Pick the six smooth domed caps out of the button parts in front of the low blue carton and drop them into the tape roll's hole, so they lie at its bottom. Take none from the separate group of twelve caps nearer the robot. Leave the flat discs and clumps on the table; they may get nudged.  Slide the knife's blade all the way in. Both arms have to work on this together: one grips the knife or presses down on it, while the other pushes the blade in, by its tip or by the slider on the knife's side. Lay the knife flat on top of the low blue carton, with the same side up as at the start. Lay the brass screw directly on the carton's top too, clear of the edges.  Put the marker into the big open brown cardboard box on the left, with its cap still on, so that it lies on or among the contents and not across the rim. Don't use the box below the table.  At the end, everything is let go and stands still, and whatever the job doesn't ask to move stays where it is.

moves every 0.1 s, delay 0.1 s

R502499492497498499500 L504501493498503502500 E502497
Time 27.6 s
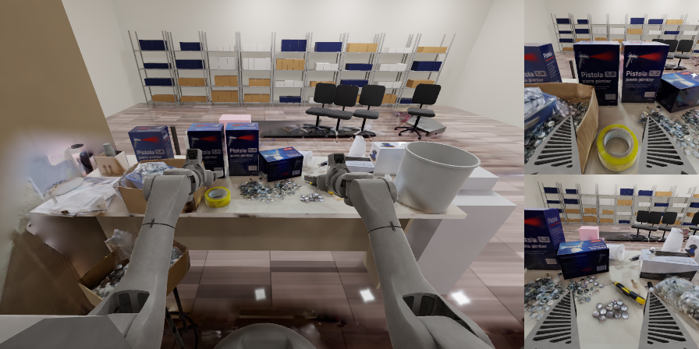C531 R564616440499544590600499502119e557592283 L446612440496543590600501504119e441592283 E500530

R504498483495496498500 L508501486495506503500
R507494473493493497500 L511503478492509506500
R507495466490491497500 L513503474491510507500
R508498474492493497500 L507500481494507506500
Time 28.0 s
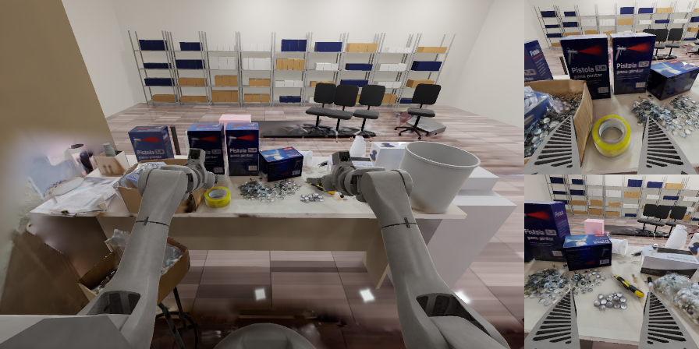C531 R566615432493552585599497510119e563593283 L451613434502550586600506494119e436591283 E500530

R509495475493493496500 L507500481494508505500
R507494469491491496500 L512501476492510506500
R509493473492493496500 L509500479493508506500
R513494472491494495500 L509499479493509506500
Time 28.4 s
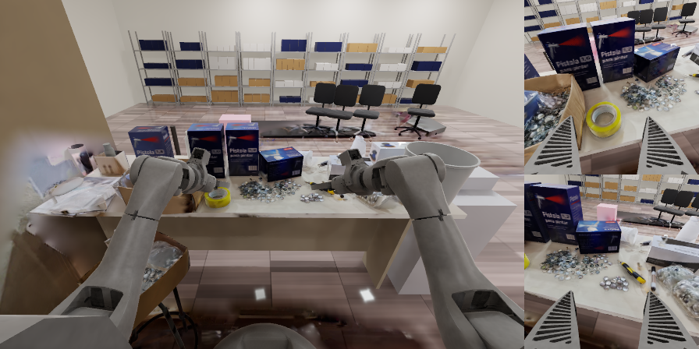C531 R567614420485561578597496522119e577591284 L456614425508559580597512481119e428587284 E500530

R518494464488493493500e596453506 L512501476494512505500
R522495469490495494500e580457503 L503499485494505505500
R525494470491495494500e565460501 L498500490493501506500e448448519
R527492465490494494500e561455500 L499498483491504508500e449436524
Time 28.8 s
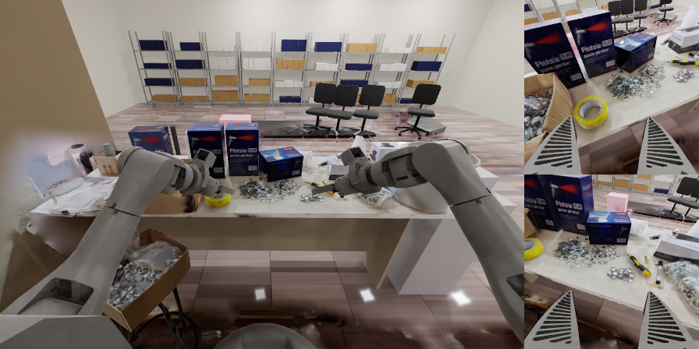C531 R566613410480570569595496532119e601581285 L464615418516565574593515467119e415578287 E500530

R527491467490493493500 L500498473489508510500e451428525
R522491477493495494500 L496497473490508510500e460433521
R517491476493494495500 L495496472490509511500e468433521
R514493469491492495500e533454497 L496493475491509510500e478437521
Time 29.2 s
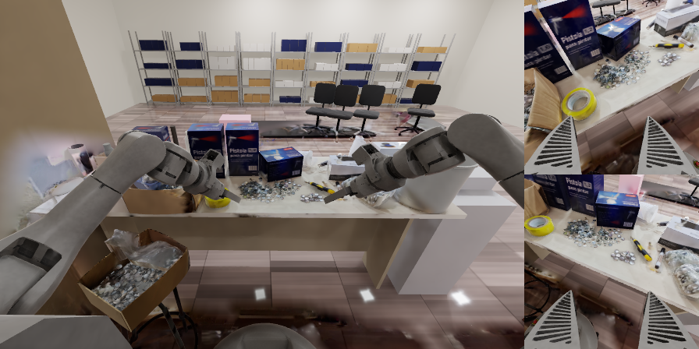C531 R572612397478580556590495543119e618565285 L470619405519577561586517452119e404560294 E500530

R515491475493494496500e527458497 L493486491495506507500
R516485479494494496500 L501488491496507506500
R511489471491492496500 L511496479493510507500
R512487477494493496500 L507493485494508506500e500459515
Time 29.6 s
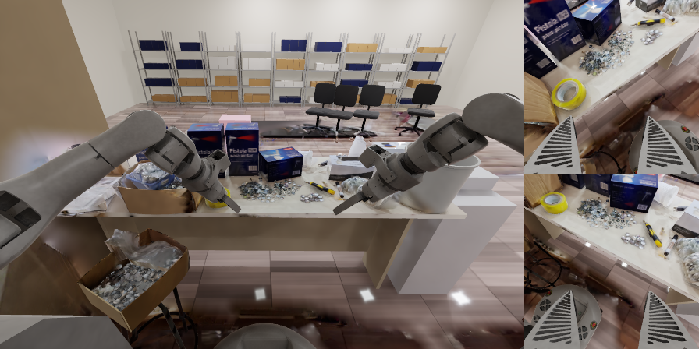C531 R575612385477587543585497552119e626552284 L472618398518584551578519441119e401544300 E500530

R513481480495494497500 L506489487495508506500
R512489472492492496500 L513491480493511506500
R512482487497495497500 L510490488495508504500e507461514
R509478498500497498500 L510487490495508505500e512460514
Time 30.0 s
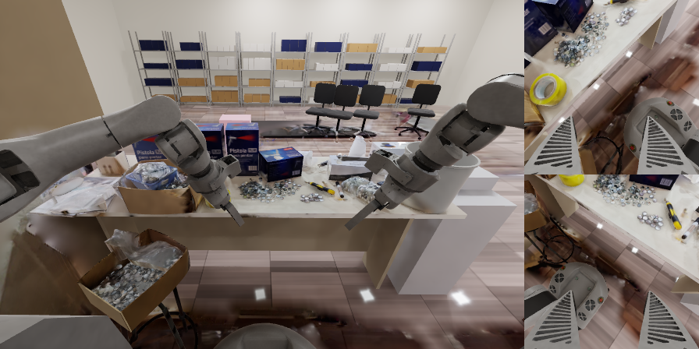C531 R579609372477592530579500562119e631539283 L477619387516591537566518427119e404527308 E500530

R507491490497496498500 L516491480493511506500
R504488497 L514489488496508504500
R502489504 L514491486495508504500e519467512
R501497502 L516498474491511507500e529460516
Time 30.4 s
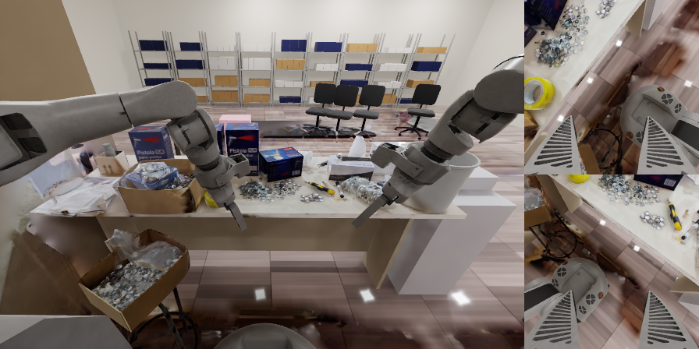C531 R580607369477594526577501564119e632533283 L481619380513595527557515419119e409516313 E500530

R501500500 L516489489496509504500
L517490489496509504500
L514498479493510506500
Re501493499 L513496484494509505500
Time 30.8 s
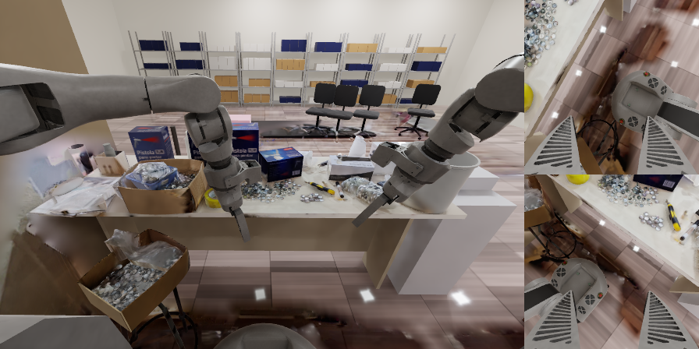C531 R581607370477594527577501564119e632533282 L486619370509598515545509411119e419506317 E500530

Re501492499 L511495490496507504500
R499491507 L509498489496507504500e526479504
L508498490497506504500e525478503
R499503498 L511494496499505502500
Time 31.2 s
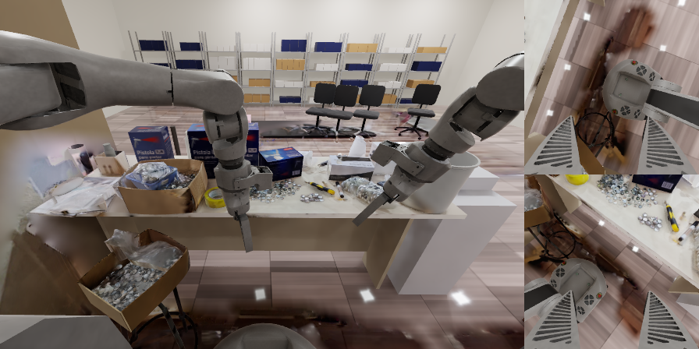C531 R581606370477594527577500564119e632531282 L490620363504600505535504406119e429499320 E500530

R499502498 L509496494498504502500
L505499497499503501500
L503500498499502501500e515483498
L502500497498502502500e519479497
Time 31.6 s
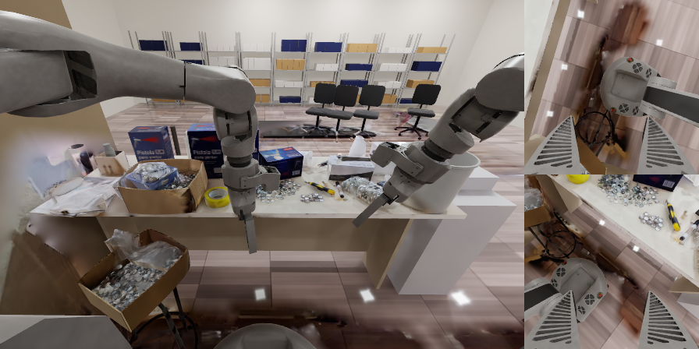C531 R581607370477594527577500564119e633531282 L491621360501600501530501405119e435494321 E500530

Re501493499 L509494499499503501500
Re501492499 L507496497499503501500
R501491507 L504499498
L502499500e512488497
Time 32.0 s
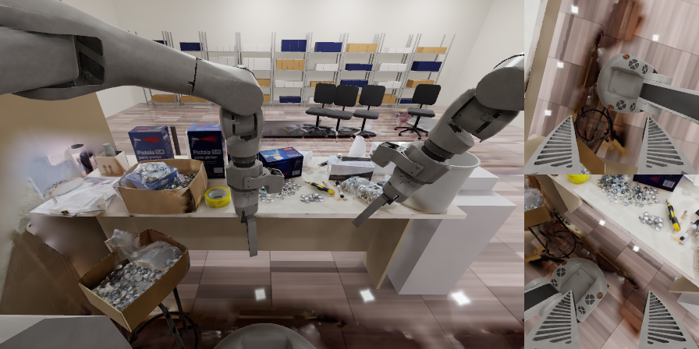C531 R581606370477593527577500564119e633530282 L494619358500600500527500404119e440489320 E500530

R501503498 Le510488496
R501502498 L505495505
L503498501
hold
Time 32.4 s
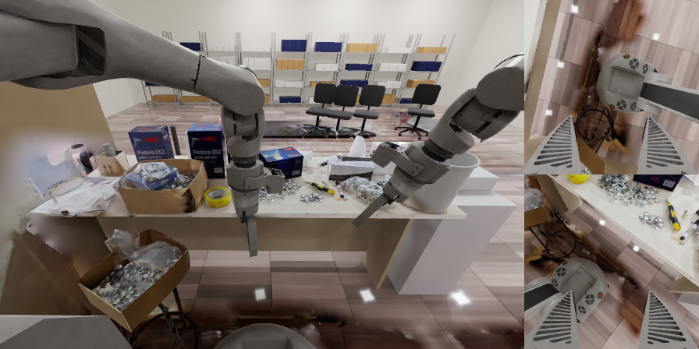C531 R581607370477594526577500564119e633530282 L494619359500600500527500404119e442487319 E500530

hold
hold
B504497502
B509495503
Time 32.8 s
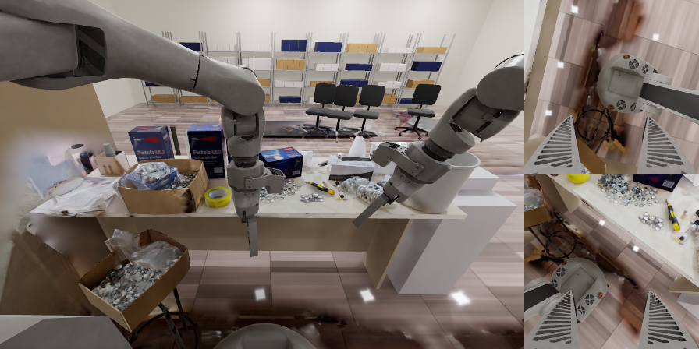C531 R581607370477594527577500564119e633529282 L494619359500600500527500404119e443487320 E500530

B513492503
B517490503
B518489504
B519488504
B519488504
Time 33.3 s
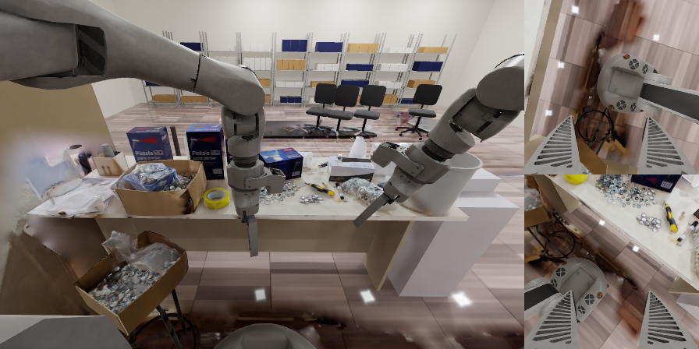C531 R581604372478594527577500564119e633526283 L495616361500600500526500404119e443484323 E500530

B519488504
B519488505
B519488505
B519488505
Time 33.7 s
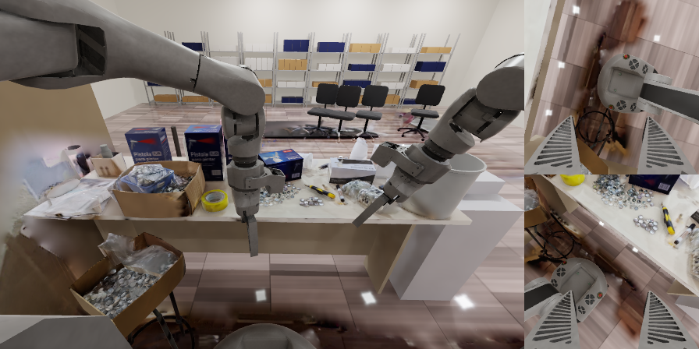C530 R579604368477594527577500564119e630527280 L492616358500600500527500404119e440485319 E500530

B519488504
B519488504
B519488504
B519487505
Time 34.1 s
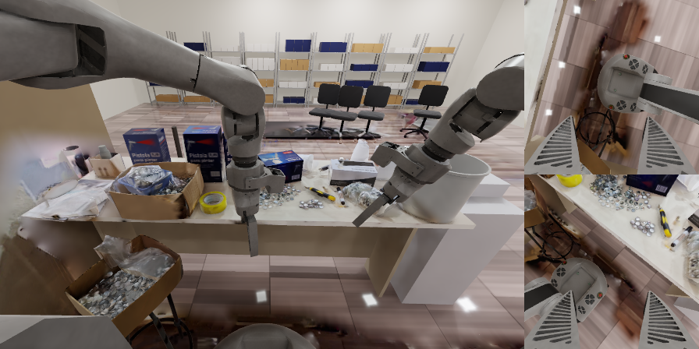C530 R582607374477594527577500564119e634530286 L495619363500600500527500404119e444488324 E500530

B519487504
B519487504
B520488504
B520488505
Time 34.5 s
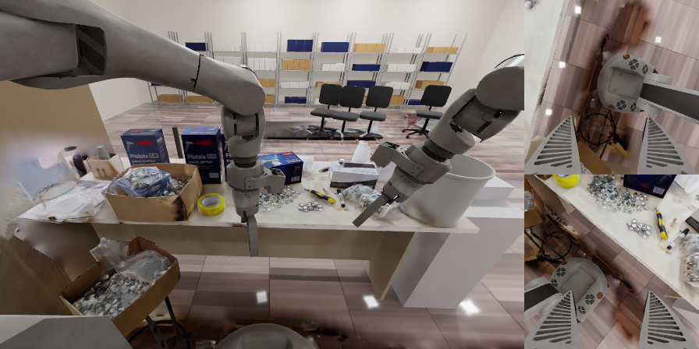C531 R580605369477594526576500565119e632527281 L493617358500600500528500404119e442485318 E500530

B520488505
B519488505
B519488504
B519488504
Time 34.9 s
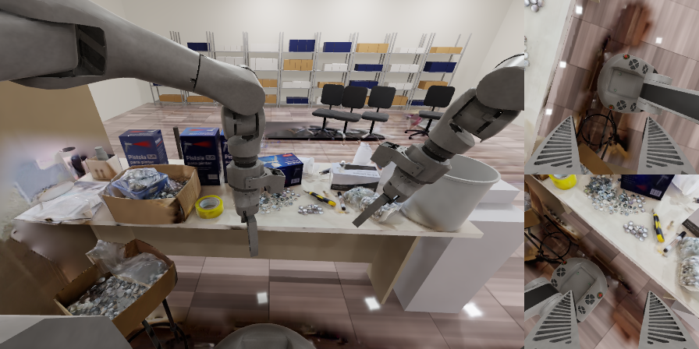C531 R578604366477594527577500564119e630527277 L491616355500600500527500404119e439484316 E500530

B519488504
B519487504
B519487504
B519487504
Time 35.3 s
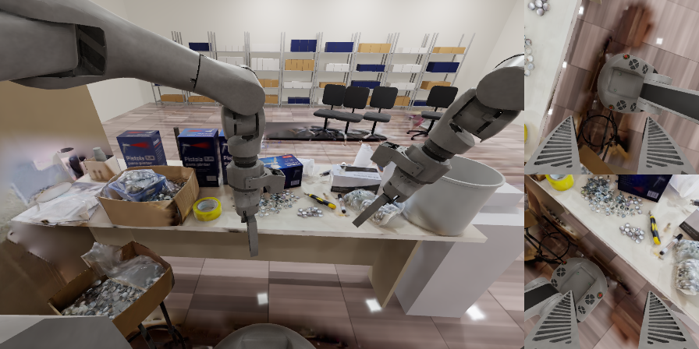C531 R578607370477594527577500564119e630530282 L491619359500600500527500404119e439487320 E500530

B519488505
B519488505
B519488505
B519488504
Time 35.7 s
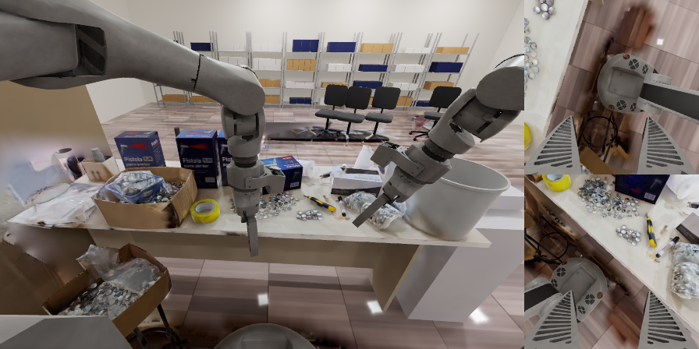C531 R578608370477594527577500564119e630531282 L492620359500600500527500404119e440488320 E500530

B519488504
B519487504
B519487504
B519487504
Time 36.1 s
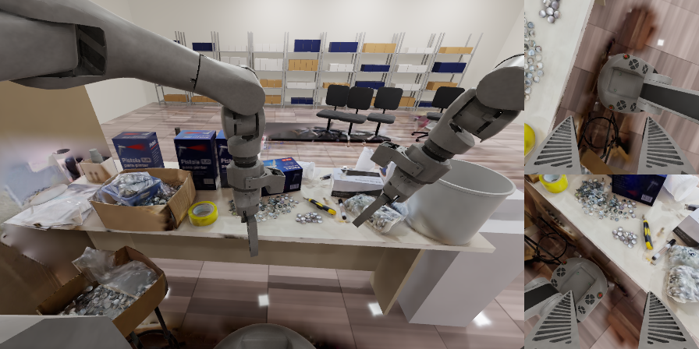C530 R579605372477594527577500564119e631528284 L492617361500600500527500404119e440486322 E500530

B519488505
B519488505
B519488504
B519488504
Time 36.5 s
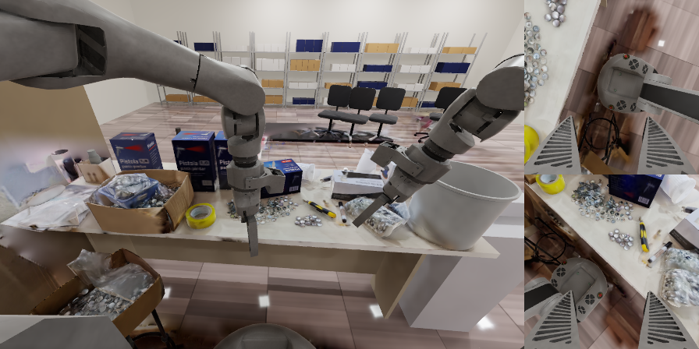C530 R577606371477594527577500564119e629528283 L491618360500600500527500404119e439486321 E500530

B519488504
B519487504
B519487505
B519487505
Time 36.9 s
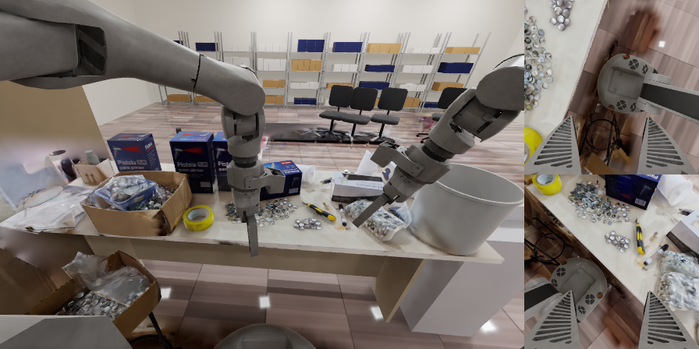C531 R577605371477594526576500565119e630528283 L491618360500600500528500404119e440486320 E500530

B519488505
B519488504
B519488504
B519488504
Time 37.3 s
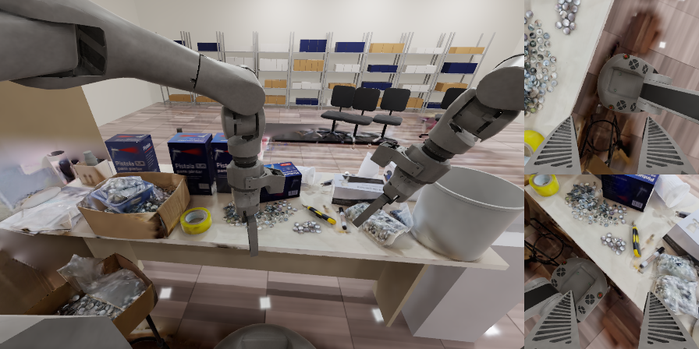C530 R578607374477594527577500564119e630530286 L492619364500600500527500404119e440487325 E500530

B519487504
B519487504
B519487505
B519488505
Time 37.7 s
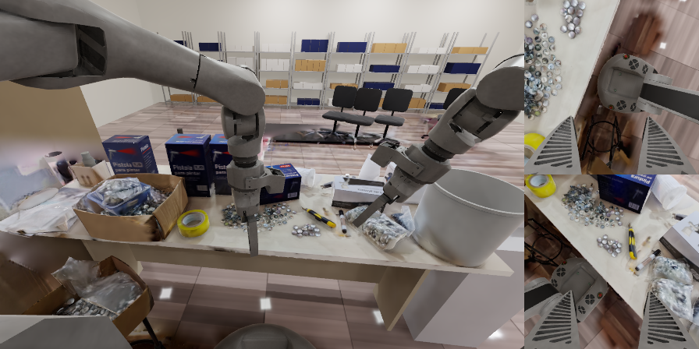C531 R581605371477594527577500564119e633528283 L495617360500600500527500404119e443486321 E500530

B519488505
B519488504
B519488504
B519487504
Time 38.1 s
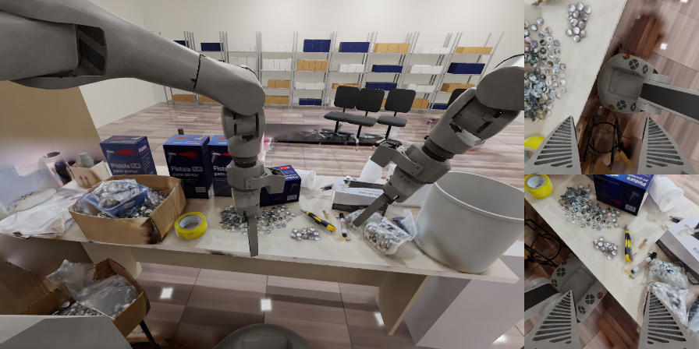C530 R577605370478594527577500563119e628528281 L490617360500600500526500403119e438485322 E500530

B519487504
B519487504
B519488505
B519488505
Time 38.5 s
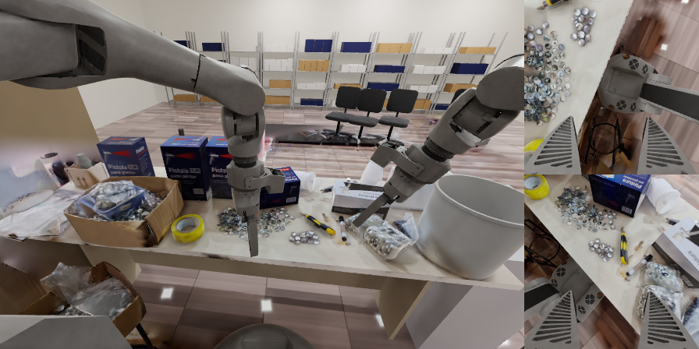C532 R576609368477594526576500565119e629532280 L490621356500600500528500404119e438490317 E500530

B519488504
B519488504
B519487504
B519487505
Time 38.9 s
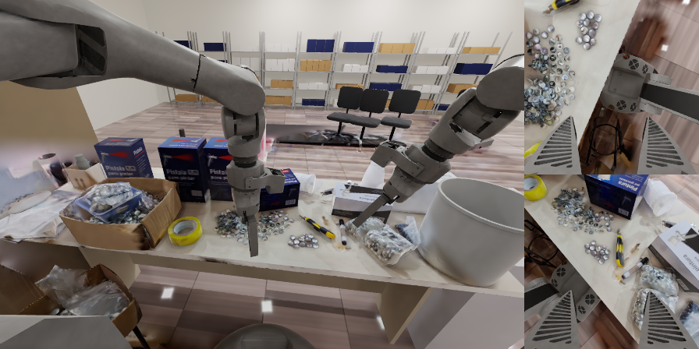C530 R578603370477594526576500565119e630526282 L491616359500600500527500404119e439484319 E500530

B519487505
B519487504
B519488504
B519488504
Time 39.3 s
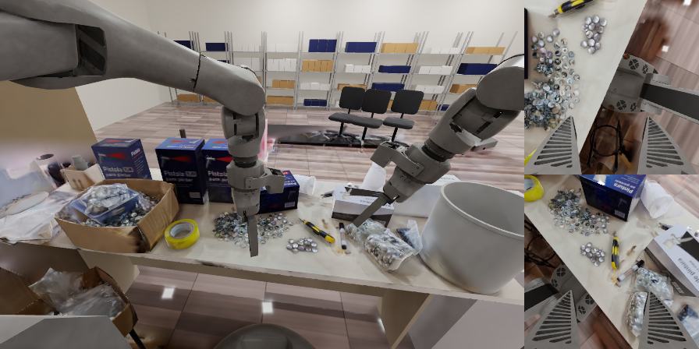C530 R576604375477594526576500565119e628527288 L489616364500600500528500404119e438485324 E500530

B519488504
B519488505
B519487505
B519487505
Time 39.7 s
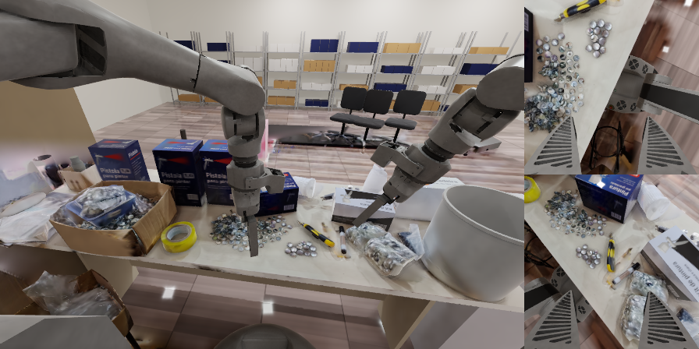C531 R578605371477594526575500566119e632528284 L492618358500600500529500404119e441486317 E500530

B519487504
B519487504
B519488504
B519488504
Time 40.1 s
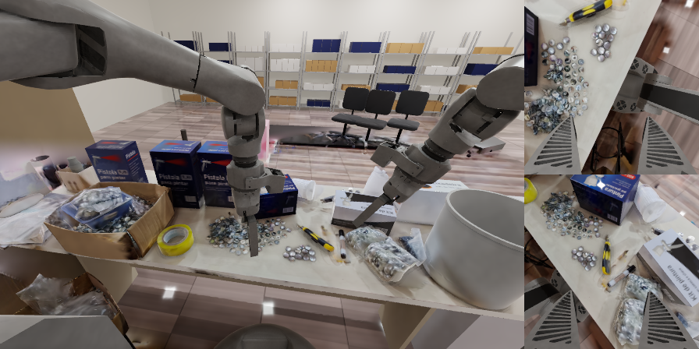C531 R580606370477594527577500564119e631529282 L493618360500600500526500404119e441486321 E500530

B519488504
B519488505
B519487505
B519487504
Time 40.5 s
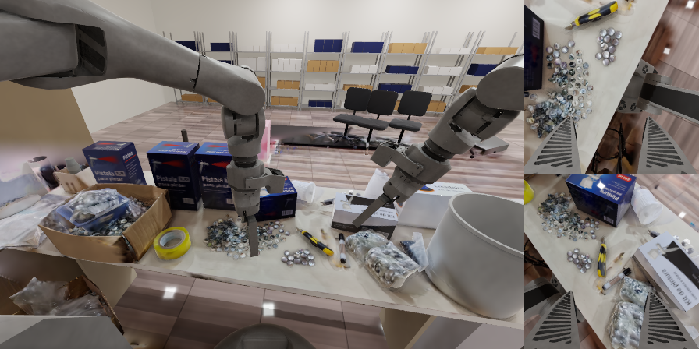C530 R574609371477594527577500564119e625532283 L487621361500600500526500404119e435489322 E500530

B519487504
B519487504
B519488505
B519488504
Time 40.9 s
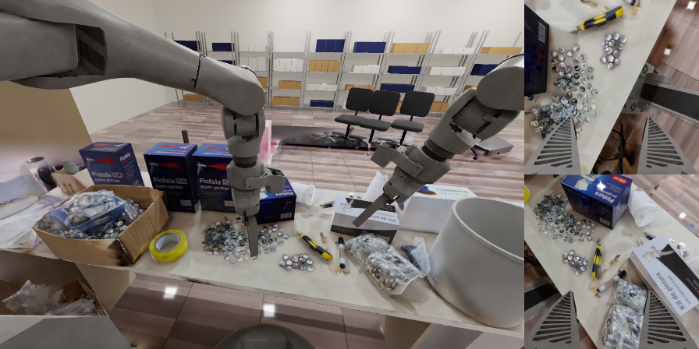C531 R576609366477594527577500564119e628531278 L490621355500600500527500404119e438489316 E500530

B519488504
B519488504
B519487505
B519487505
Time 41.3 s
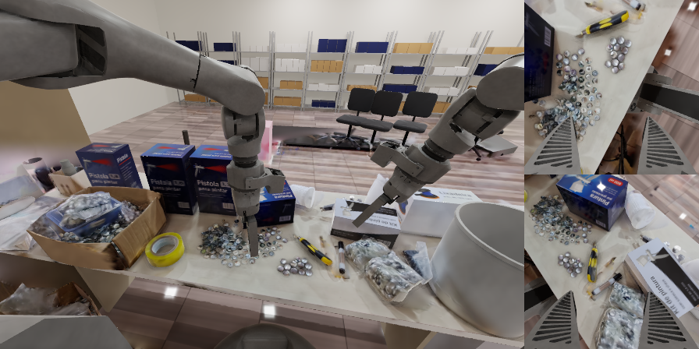C531 R578607371477594527577500564119e630530283 L491620360500600500527500404119e440488321 E500530

B519487505
B519487504
B519488504
B519488504
